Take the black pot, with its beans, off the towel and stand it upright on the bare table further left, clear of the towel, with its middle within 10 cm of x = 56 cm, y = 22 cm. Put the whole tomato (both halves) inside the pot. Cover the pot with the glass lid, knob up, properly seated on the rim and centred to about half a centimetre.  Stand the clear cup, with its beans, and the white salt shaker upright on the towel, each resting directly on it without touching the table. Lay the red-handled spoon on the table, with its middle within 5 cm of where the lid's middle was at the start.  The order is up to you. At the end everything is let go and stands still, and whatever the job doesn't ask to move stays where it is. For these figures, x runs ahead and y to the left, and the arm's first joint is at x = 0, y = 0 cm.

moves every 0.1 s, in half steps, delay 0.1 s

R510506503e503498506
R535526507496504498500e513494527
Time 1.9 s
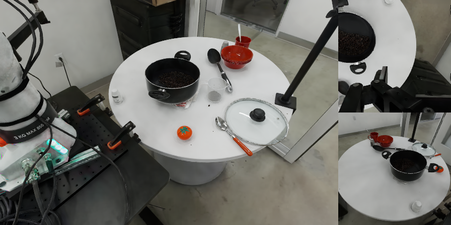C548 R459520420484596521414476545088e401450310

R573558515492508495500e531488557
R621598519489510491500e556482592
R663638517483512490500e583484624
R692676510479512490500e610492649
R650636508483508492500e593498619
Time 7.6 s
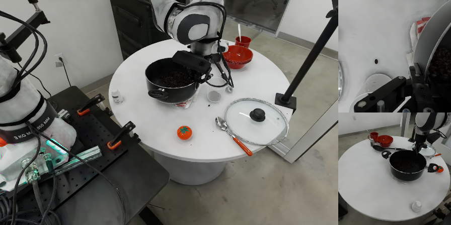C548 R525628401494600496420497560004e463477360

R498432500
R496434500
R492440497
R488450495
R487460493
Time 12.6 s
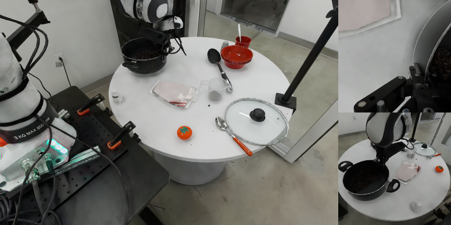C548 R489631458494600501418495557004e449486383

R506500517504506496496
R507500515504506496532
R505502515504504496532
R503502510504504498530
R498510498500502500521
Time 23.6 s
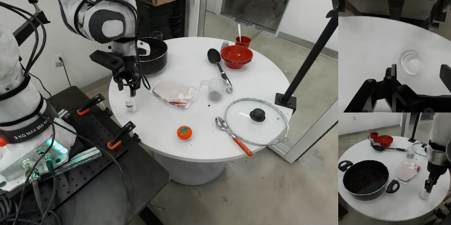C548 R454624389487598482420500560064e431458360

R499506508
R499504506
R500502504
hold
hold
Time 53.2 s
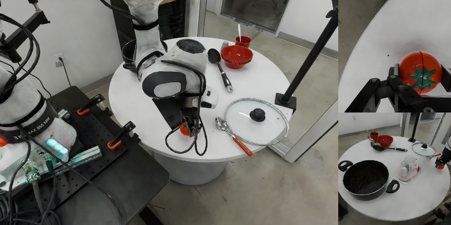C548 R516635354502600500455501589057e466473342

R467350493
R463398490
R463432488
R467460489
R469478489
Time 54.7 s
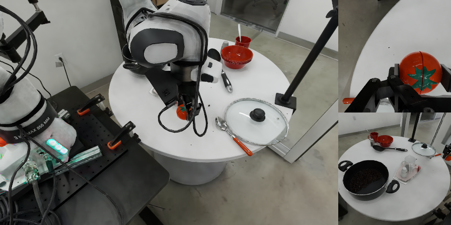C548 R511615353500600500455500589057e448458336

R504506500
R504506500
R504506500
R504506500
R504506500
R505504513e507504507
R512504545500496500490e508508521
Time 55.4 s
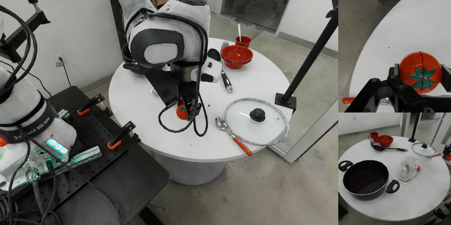C548 R511616353500600500454500589057e448458337

R517500598500490500490e510514541
R517498662498484500490e510520565
R505498725498480500490e507528591
R484498776498478500490e501534613
R482504709498484502490e502530589
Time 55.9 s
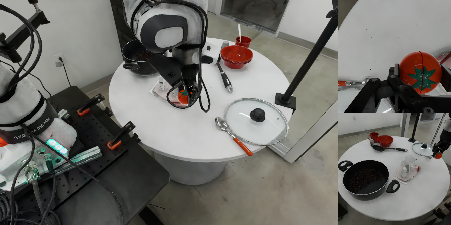C548 R512614381501600501444500583057e448460345

R459504725498482502490e493534598
R429504742498480502490e480540607
R387500785498476500490e462544623
R402502724498484500490e466538599
R370504725498484500490e454540600
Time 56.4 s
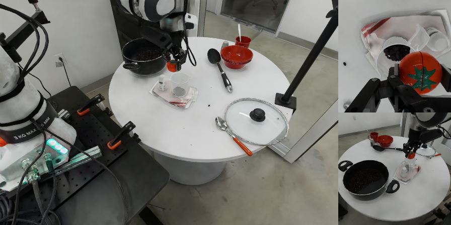C548 R496612427500600501431499572057e443465362

R352504709496484500490e445542597
R327502711496482500490e433544596
R367502654498488500490e447536573
R367504632498488500490e446534565
R390506600498492500490e455530552
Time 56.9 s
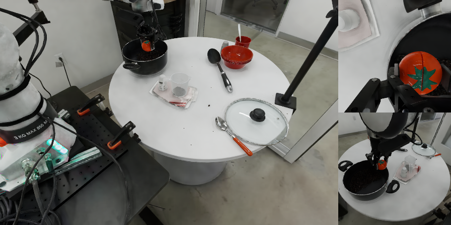C548 R467611460500600501422499562057e434470376

R416504576e464526541
R445506551e475520530
R473506530
R493506513
R497506508
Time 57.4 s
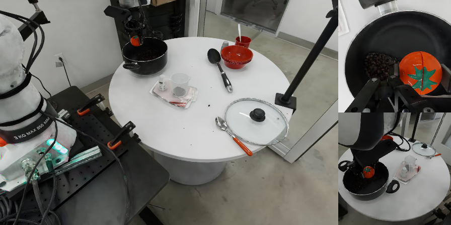C548 R457611469500600501420499560057e429472381

R497504506
R497504506
R497504506
R497504506
R496502504
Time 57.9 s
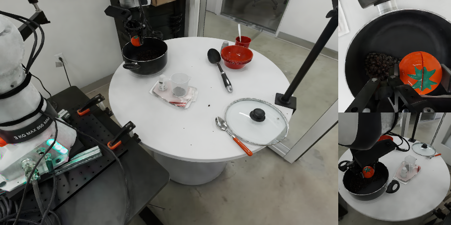C548 R457612469500600500421500561057e429473382

R496502504
R496500502
hold
hold
hold
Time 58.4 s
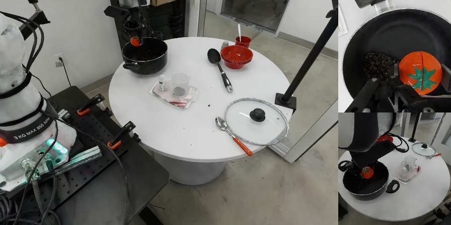C548 R457612470500600500421500562057e429474383

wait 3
R497520492
R495540485
R494560481
R494576481
R497582490
R498584496
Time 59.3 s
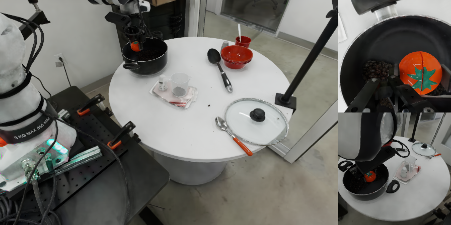C548 R456622467499600497421501562057e430478386

R500582500506498499490
R503582506506498499490
R505580511506498499490
R507580515506498499490
R506570517506498499490
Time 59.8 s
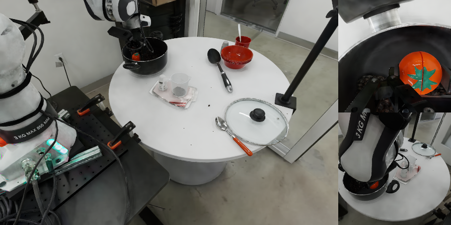C548 R455635465499600497421501562057e431485391

R506562517506498499490
R504548516508498499490
R504540516508498499490
R505526515508498499490
R505514515506498499490
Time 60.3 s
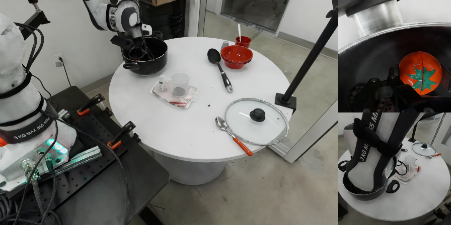C548 R455644465499600497421501562057e432491394

R505508513506498499490
R505504513506498499490
R503502510506498499519
R503502508506498499519
R501504506506498499519
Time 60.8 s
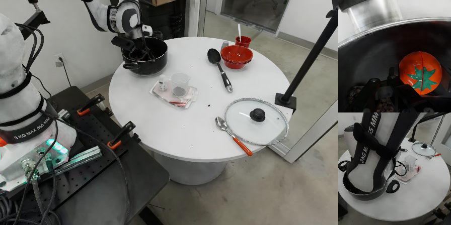C548 R456644467500600498421501562064e432493395

R500504504504498498512
hold
hold
R498478496
R498456496
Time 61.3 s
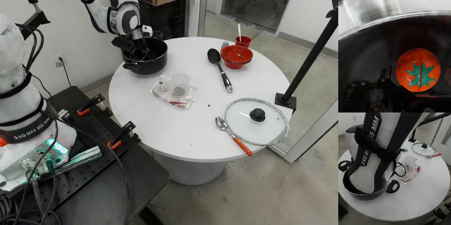C548 R456645468500600500421500561076e432492395

R498420496
R497386494
R495362485
R492348475494500501500
R489350469492500503494
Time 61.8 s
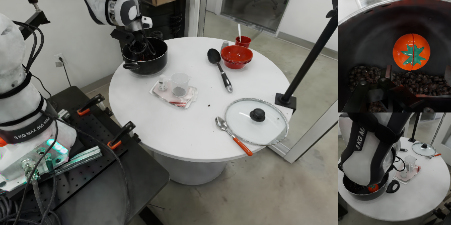C548 R457628471501600503421499561075e431484390

R489356467492500503494
R487396465492500503500
R487436467494500503500
R487468467494500503500
R489486469494500503500
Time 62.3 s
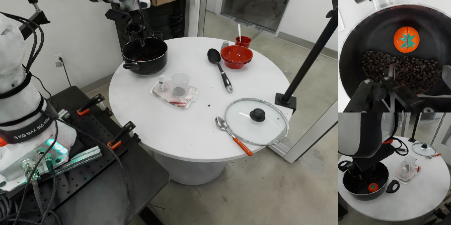C548 R457614470501600503421499561070e429474383

R491490473494500503500
R492488479494500501500
R494484483
R495484487
R497488494
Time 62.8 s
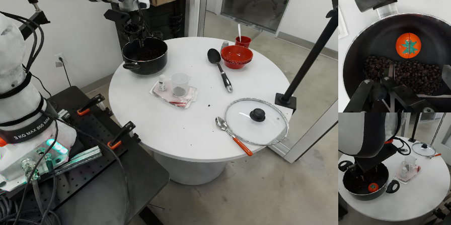C548 R456613468500600500421500561070e428473382

R496494496
hold
R498504502
R500506504
R500504504
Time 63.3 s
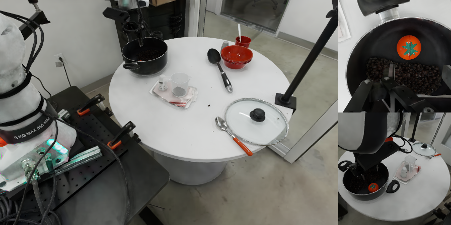C548 R456612467500600500420500561070e430472381

R500504504
R500504504
R502504504
R502504504
R502504504
R516506504e508506505
R556508499e524514504
R615512493e550524505
R691518478e582538504
R761526454e613552497
R711526462e593548499
R739532438e607558490
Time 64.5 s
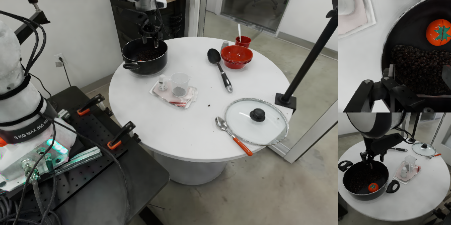C548 R485614460501600500422500562070e439475379

R762536408e619568479
R702528429e594556483
R742532386e612566464
R762538342e624576445
R703530377e597564455
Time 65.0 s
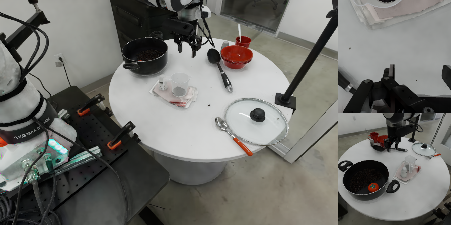C548 R527618440501600500422501562070e458484372

R723536332e607572436
R720540298e606578420
R663532349e580564439
R666534317e582570423
R653534306e574572417
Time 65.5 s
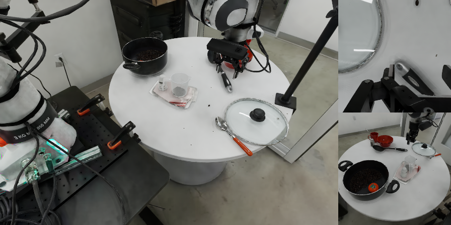C548 R564622404501600499422501562070e474493359

R644534297e571572412
R622532311e560568417
R587526364e544556438
R551520432e527542466
R525512488
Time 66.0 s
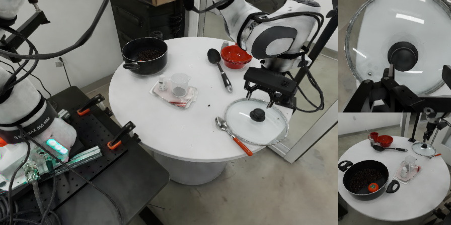C548 R583626370501600499422501562070e483500346

R513508515
R508506517
R508506505
R507506495
R505504492
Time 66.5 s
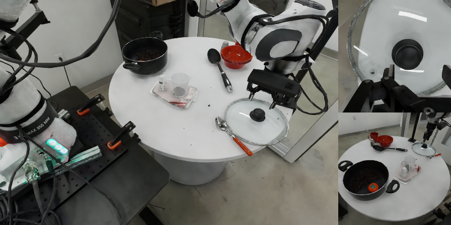C548 R584627373500600500420500561070e484502345

R503502492
R503500492
R501498492
R499498494
hold
